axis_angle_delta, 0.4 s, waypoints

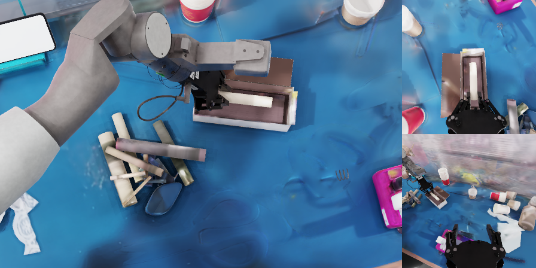R 265 -438 262, 76 32 -57, 38 -93 -1, 70. L 443 -54 57, -16 -47 -87, -95 30 1, 17. Camera 164 36 973, 23 -4 -97, -18 -98 0

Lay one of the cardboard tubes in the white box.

left position: 0.1 0.2 -0.9; rotation: 0.86 -0.50 -0.07 0.6; gripper: 1.0
